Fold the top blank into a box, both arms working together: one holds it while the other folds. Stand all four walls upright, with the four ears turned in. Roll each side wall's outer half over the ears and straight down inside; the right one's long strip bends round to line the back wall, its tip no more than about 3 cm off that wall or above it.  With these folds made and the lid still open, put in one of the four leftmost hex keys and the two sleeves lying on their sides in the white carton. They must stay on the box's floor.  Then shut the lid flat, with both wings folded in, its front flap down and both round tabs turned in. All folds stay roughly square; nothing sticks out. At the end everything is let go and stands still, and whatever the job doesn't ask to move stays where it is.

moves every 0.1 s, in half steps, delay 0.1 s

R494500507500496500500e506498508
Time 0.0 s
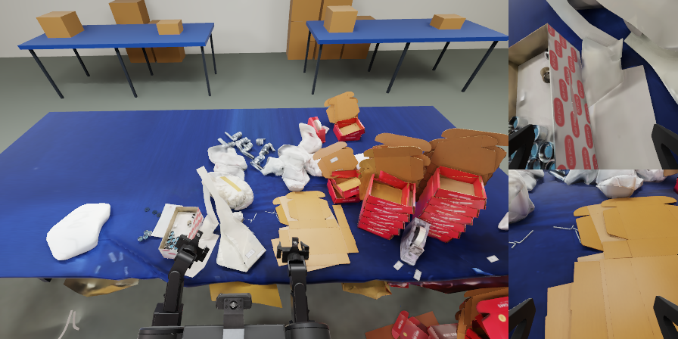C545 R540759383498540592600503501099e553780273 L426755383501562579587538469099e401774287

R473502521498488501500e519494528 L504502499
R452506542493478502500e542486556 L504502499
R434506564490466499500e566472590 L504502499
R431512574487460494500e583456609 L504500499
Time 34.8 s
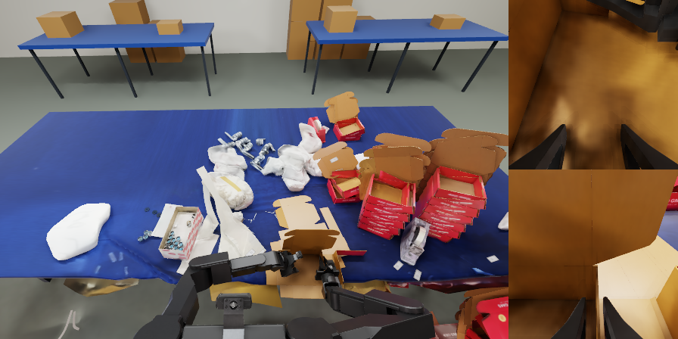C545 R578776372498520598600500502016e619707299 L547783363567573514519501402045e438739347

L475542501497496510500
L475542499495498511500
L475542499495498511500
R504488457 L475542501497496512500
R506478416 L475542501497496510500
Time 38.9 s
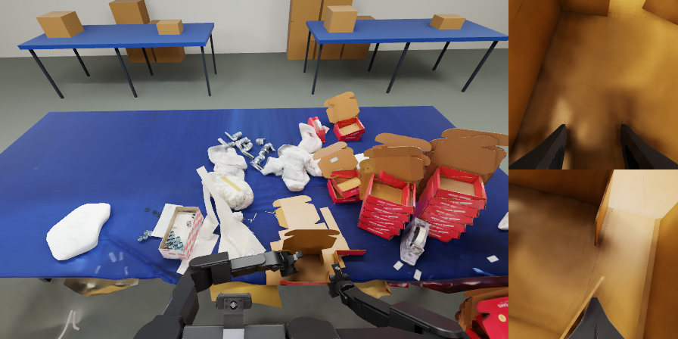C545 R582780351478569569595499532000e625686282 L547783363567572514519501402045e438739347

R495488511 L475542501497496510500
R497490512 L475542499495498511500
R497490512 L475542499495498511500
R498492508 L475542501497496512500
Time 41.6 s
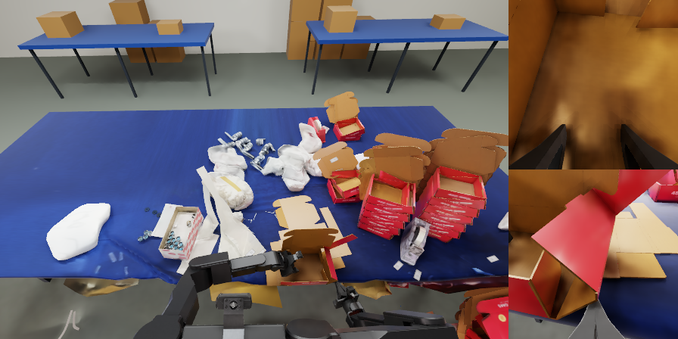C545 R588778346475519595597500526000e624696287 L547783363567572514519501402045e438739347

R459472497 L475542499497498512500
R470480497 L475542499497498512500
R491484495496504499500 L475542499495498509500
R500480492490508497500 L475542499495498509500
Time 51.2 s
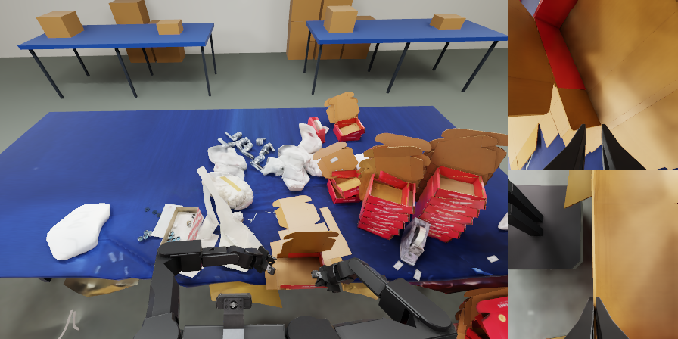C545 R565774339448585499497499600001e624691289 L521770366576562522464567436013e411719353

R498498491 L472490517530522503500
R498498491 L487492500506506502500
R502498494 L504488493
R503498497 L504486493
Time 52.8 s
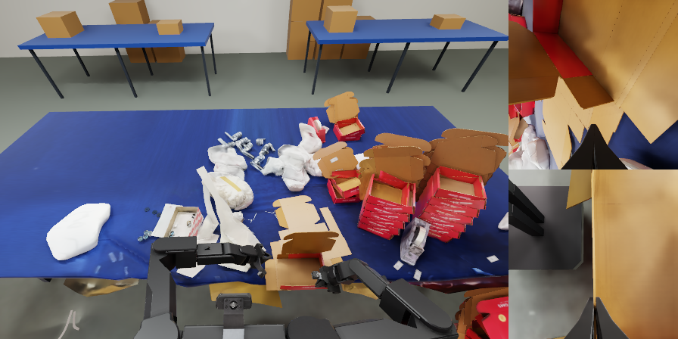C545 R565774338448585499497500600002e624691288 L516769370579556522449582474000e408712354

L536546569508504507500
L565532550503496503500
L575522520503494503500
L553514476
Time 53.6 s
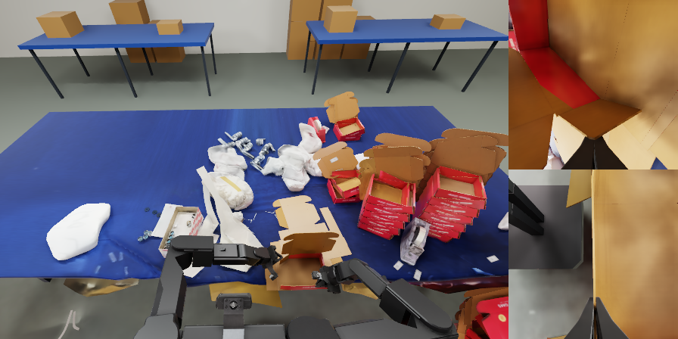C545 R565774338448585499497500600002e624691288 L531776370578558524444581485000e424715357

L548496464
L543492475
L525498486
L498500493484484489500
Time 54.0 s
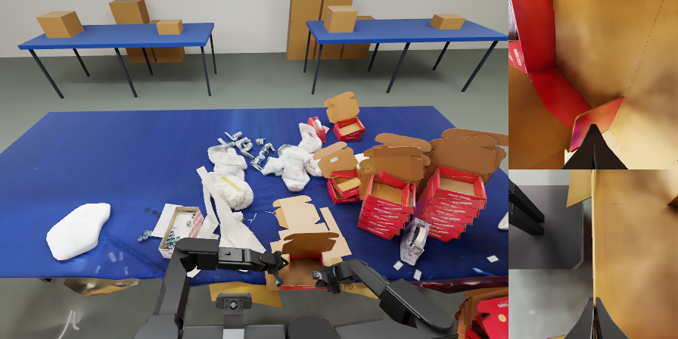C545 R565774338448585499497500600002e624691288 L537775365579557523444582486000e427719356

L486498490472468481500
L479498477462460474500
L471498477458456471500
L473492478459456469500
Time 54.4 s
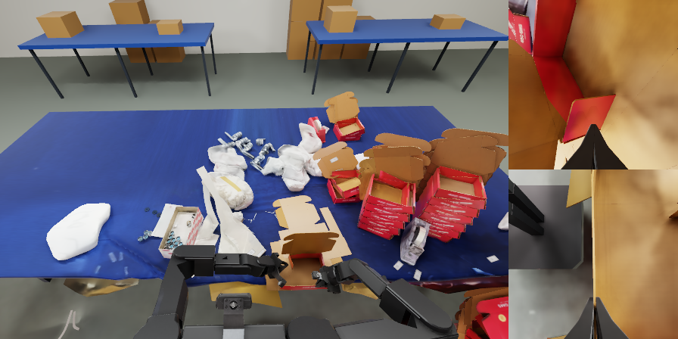C545 R565774338448585499497500600002e624691288 L535774362580552530461582459000e423728351

L474492474456456471500
L474492476458456471500
L474490476459456469500
L471492477459456469500e476590418
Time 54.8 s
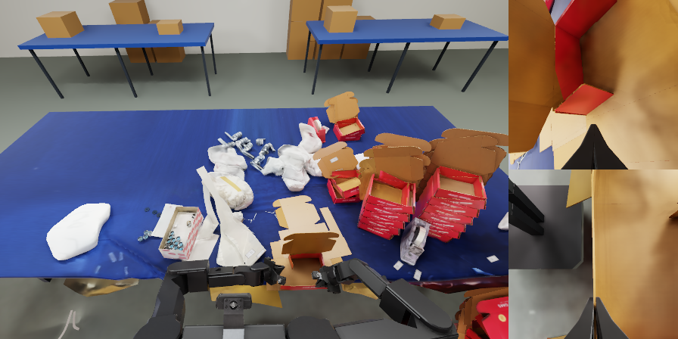C545 R565774338448585499497500600002e624691288 L530772359578546542496570429000e416744341

L470494475458456471500e484588412
L470494475456454471500
L471490477458456471500
L473488471459456469500
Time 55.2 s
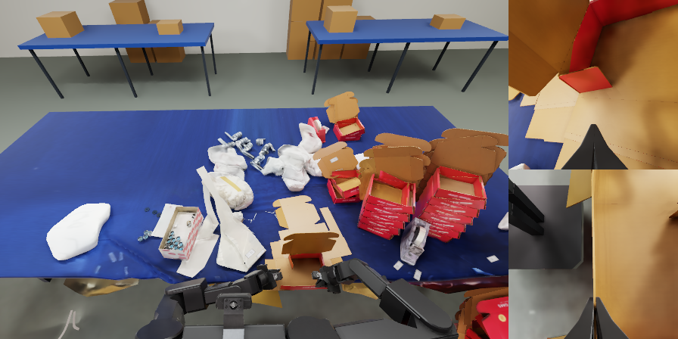C545 R565774338448585499497500600002e624691288 L524771355571545553533545417000e413759325

L472488469459454469500
L484492456458456467500
L490494455459456467500
L495510444475474480500
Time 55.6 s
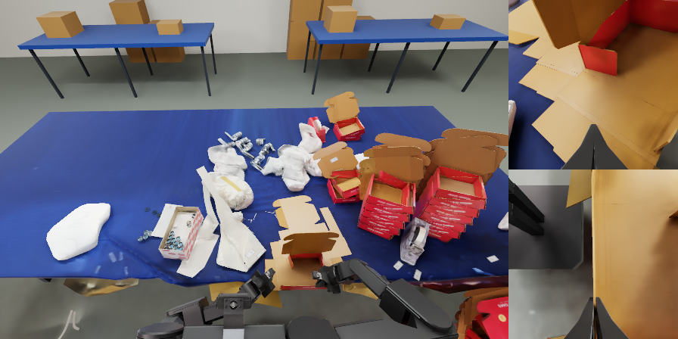C545 R565774338448585499497500600002e624691288 L518771349561549562566511426000e416771309

L500520435490492491500
L500534421e500526415
L505546404e499526402
L538548426492500500500
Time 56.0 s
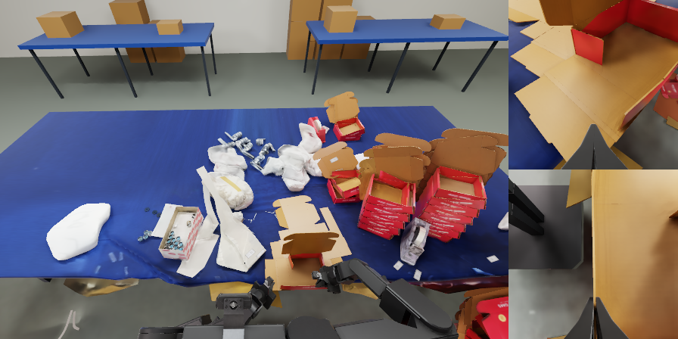C545 R565774338448585499497500600002e624691288 L519773338560548564572502431000e421777295

L570536466
L564518525
L539514547
L513516562500498506500
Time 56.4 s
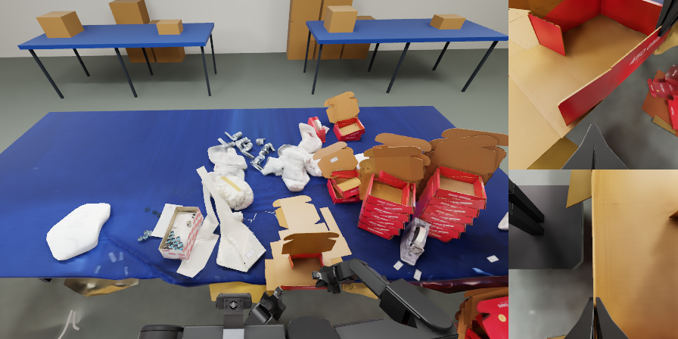C545 R565774338448585499497500600002e624691288 L529776332562548562571498430000e429780288

L508516571500496506500
L526514560
L536508554
L539512538
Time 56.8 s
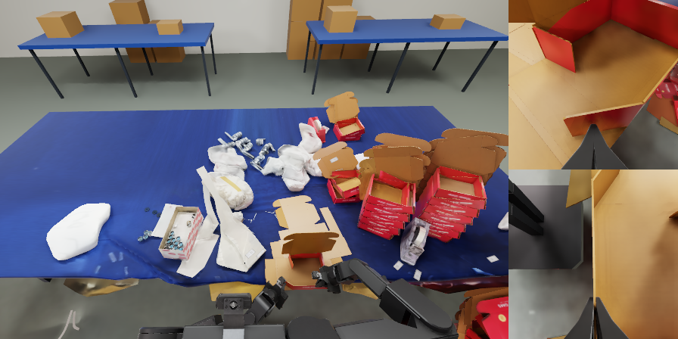C545 R565774338448585499497499600002e624691288 L533777342561549562571500430000e432778296

L533514528
L518516518
L505514512
L497512510
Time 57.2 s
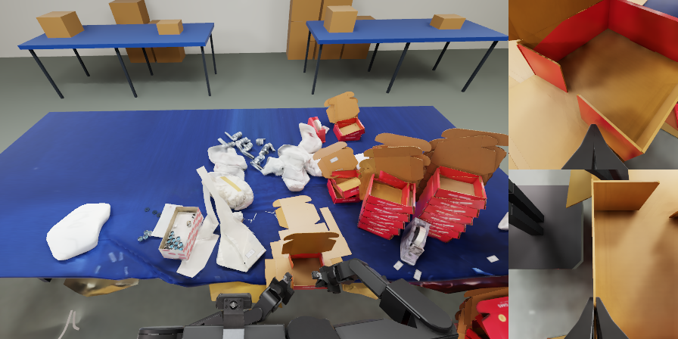C545 R565774338448585499497500600002e624691288 L538778345561549562571500430000e438777299

L497512510
L498508506
L499504502
hold
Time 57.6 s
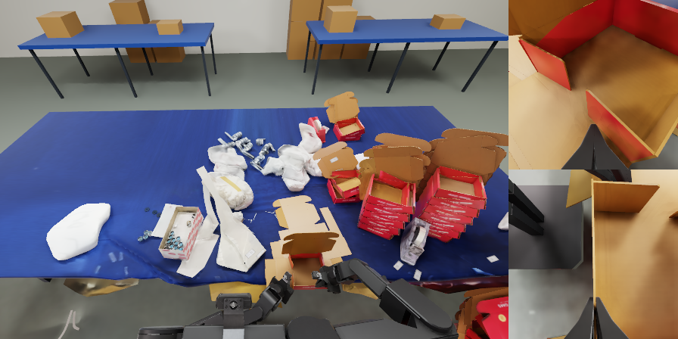C545 R565774338448585499497500600002e624691288 L538779347560550562572501430000e438777299

hold
L499500498
L497500495
L466496467506500493500
L434490439512500489500
L408498415512500489500
L412500408510504488500
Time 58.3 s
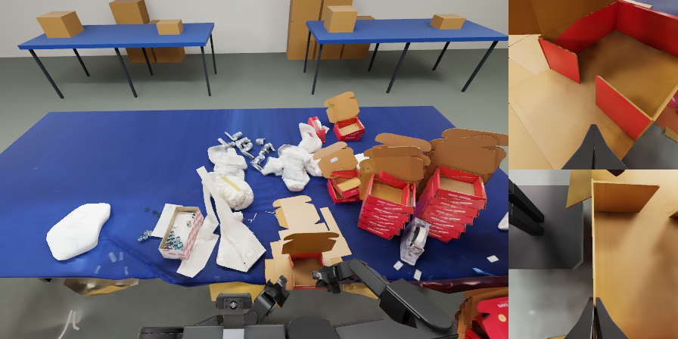C545 R565774338448585499497500600002e624691288 L531778342561543566573502432000e431778294

L420512439511508484500
L415534469511512482500
L410562493509512490500
L413566504508510494500
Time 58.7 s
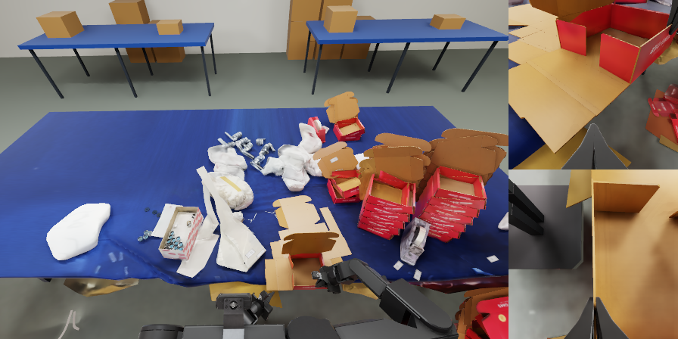C545 R565774338448585499497500600002e624691288 L518780333569530566569498428000e412778285

L455548526502506499500
L489540547
L516510559
L525492557
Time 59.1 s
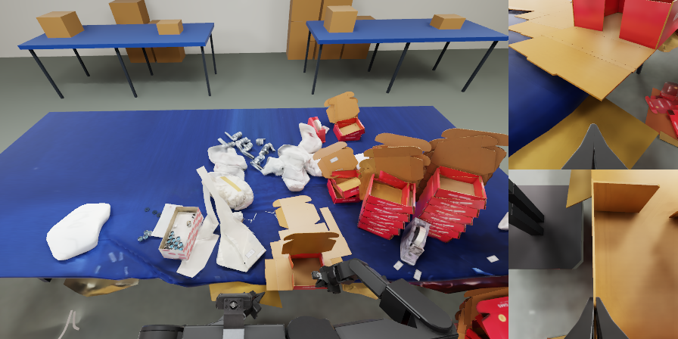C545 R565774338448585499497500600002e624691288 L508790338573527563565498424000e400773286

L525480530e529508515
L520474510e522508502
L514460502
L516450496
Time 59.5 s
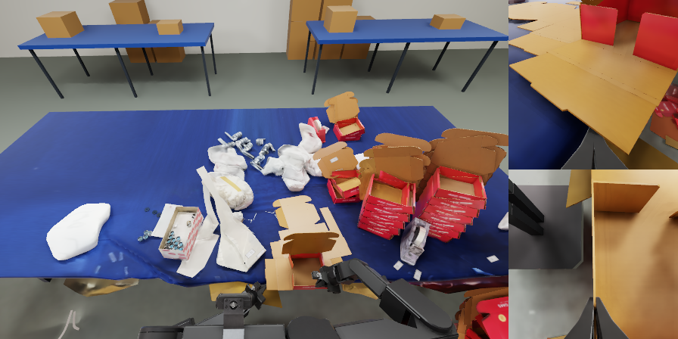C545 R565774338448585499497500600002e624691288 L513788344572528563566499425000e405774291

L516432494504502495500
L515420498506502493500
L525424499506502493500
L534434499504500495500
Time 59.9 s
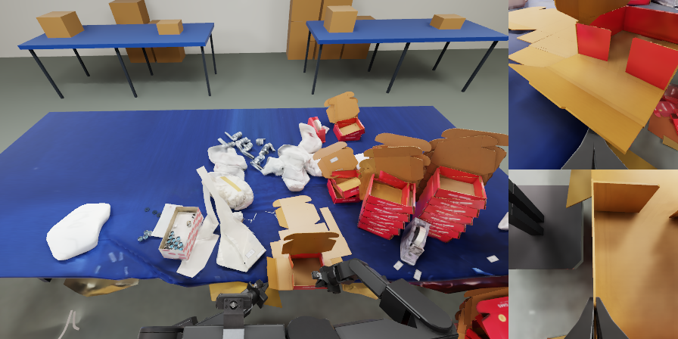C545 R565774338448585499497500600002e624691288 L515780344572529563566499425000e408775292

L543452496
L543462494504502495500
L526484489
L511500482
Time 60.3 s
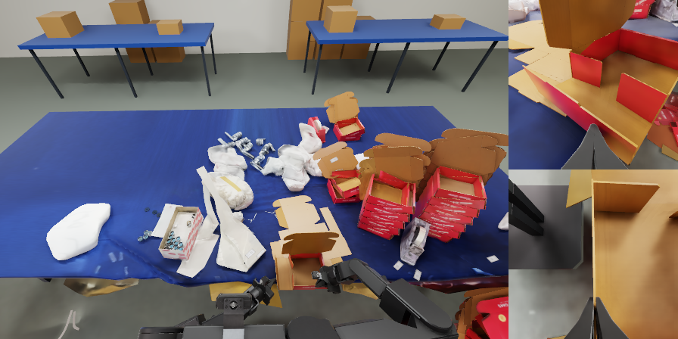C545 R565774338448585499497500600002e624691288 L521772345572526564567498426000e415776294

L501526467504498499500
L499544452505496497500
L501568434498498499500
L501570434498496501500
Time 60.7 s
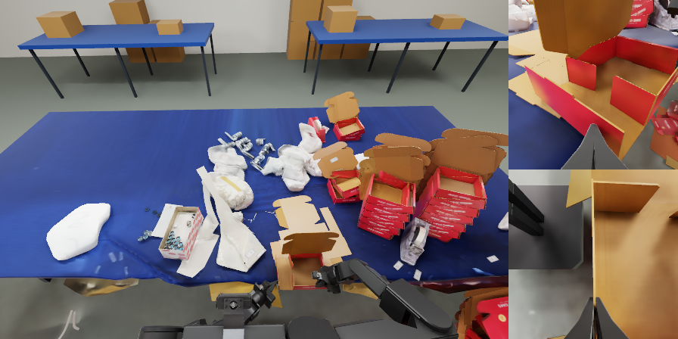C545 R565774338448585499497500600002e624691288 L522774341571520567569499428000e416778289

L498562443499494502500e501510434
L500564442499496502500
L509552469
L517538499
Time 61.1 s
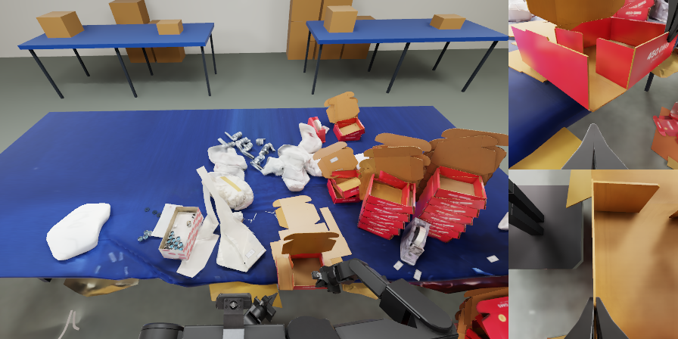C545 R565774338448585499497500600002e624691288 L522785332568519571572499431000e417780279

L528512531
L533502551
L521484548
L509472534
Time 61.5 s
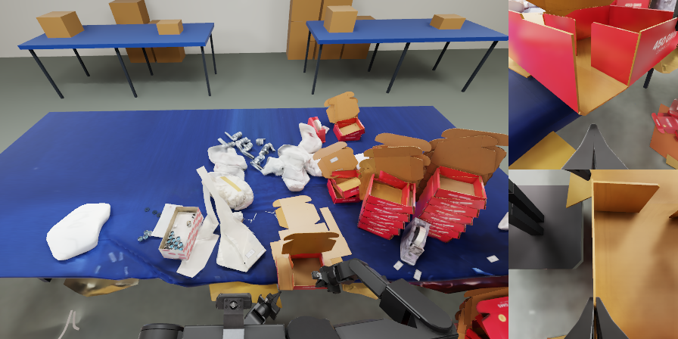C545 R565774338448585499497500600002e624691288 L527787337569520570572498430000e421780282

L509454513
L515438506
L532420503506500493500e536502504
L543422502507500492500e548502508
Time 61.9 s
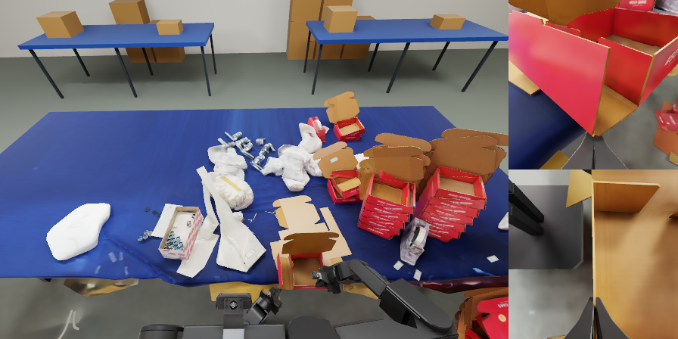C545 R565774338448585499497499600002e624691288 L529783340567523570572500431000e424780285

L542442500502500492500
L535460500
L521474500
L514484496
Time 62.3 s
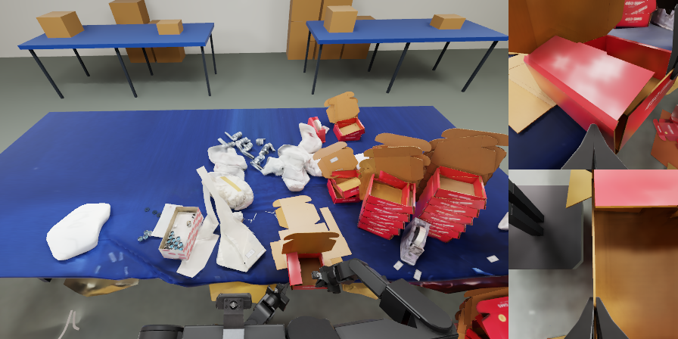C545 R565774338448585499497500600002e624691288 L536774342568520571573499431000e432780287

L504492493
L502494492
L502494492
L502494492
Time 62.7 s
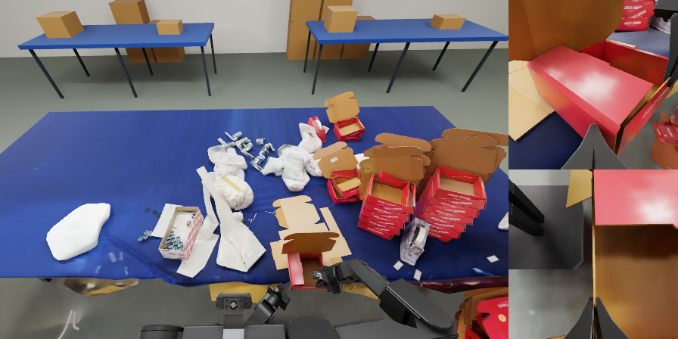C545 R565774338448585499497500600002e624691288 L537773342568519571573498431000e433780287

L502496494
hold
hold
hold
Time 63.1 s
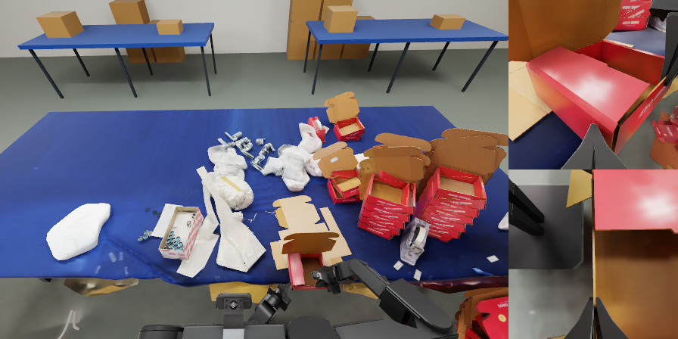C545 R565774338448585499497500600002e624691288 L537773341568519571572499431000e433780287

hold
L471482477494498507500
L443464452487498515500
L421442464484500512500
L413446485482502511500
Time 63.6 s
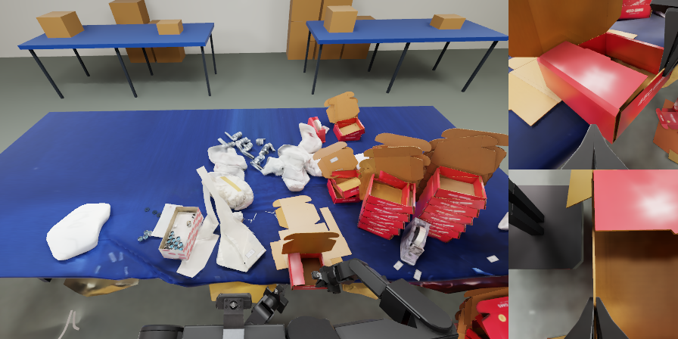C545 R565774338448585499497500600002e624691288 L531770337565530570573502431000e429780288

L403440526484504512500
R500498500 L393434559485502514500
R500496500 L386426577491500516500
R498496499 L391432566487502515500
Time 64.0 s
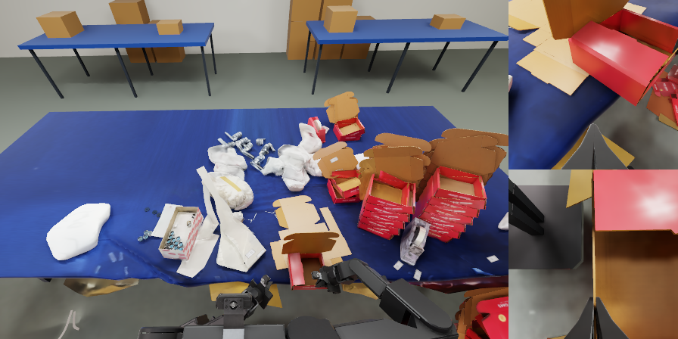C545 R565774338448585499497500600002e624691288 L515764338563548561570501428000e419777294

R488496505 L393438569487502515500e428448575
R478498510 L397440574489502516500
R468498516 L412446589491498516500
R458496521 L423454600491496518500
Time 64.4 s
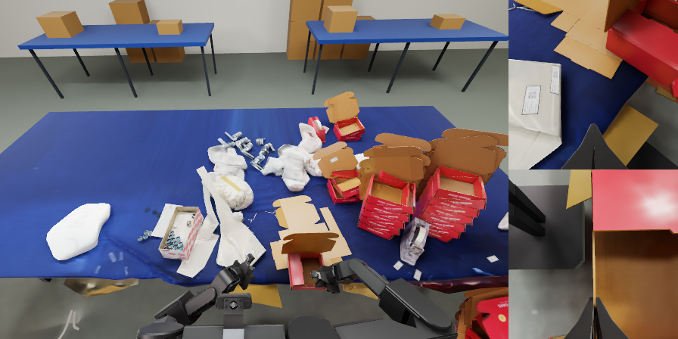C545 R563774338448586498498501600002e624692289 L494753351558566549565499424000e404765312

R458496521 L444470615489494518500e455410589
R461498518 L449486631486492519500e460402588
R462498516 L458500636485492523500
R461498518 L471510629484492520500
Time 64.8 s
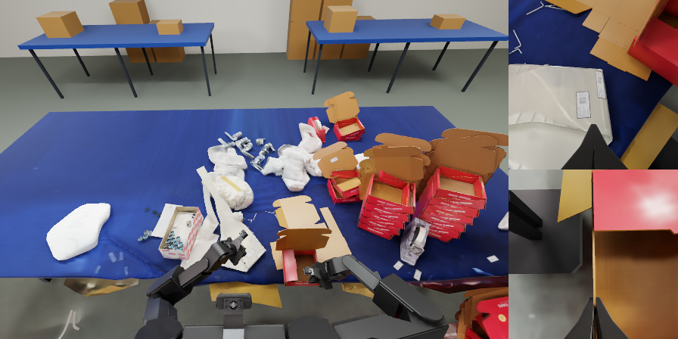C545 R557774342448585498498501600002e622695294 L485746371550575543564501423000e397749328

R461496518 L487524623489478509514e512444553
R461496520 L502528623498466499507e526460545
R463498519 L519544607500468500508
R463498519 L528552604501466498500
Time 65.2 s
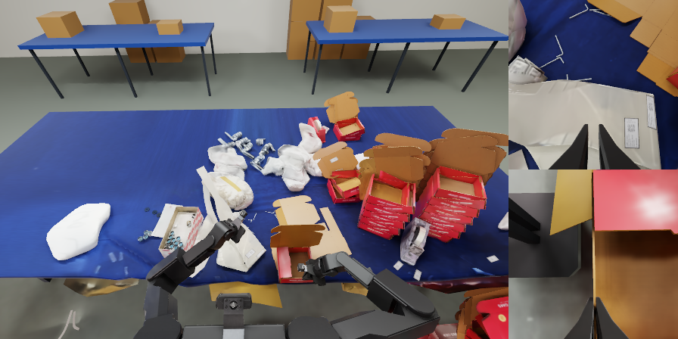C545 R550774346448585498498500600002e621697299 L483748395539579548575503434008e399738339

R466500517 L534560599499466498505
R470500516 L531558601499466498505
R480504511 L528554604501464498508
R490506507 L526554603501464498506
